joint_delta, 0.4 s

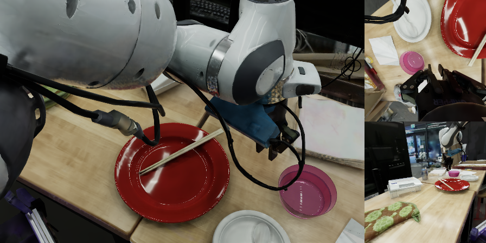R joints 7 2 -7 -128 -16 132 7, 542 -39 99, 4 -21 -98, -5 98 -21, 29. Camera 142 -252 719, 39 48 -78, 78 -63 0

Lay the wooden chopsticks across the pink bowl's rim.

R524436524412542537579500
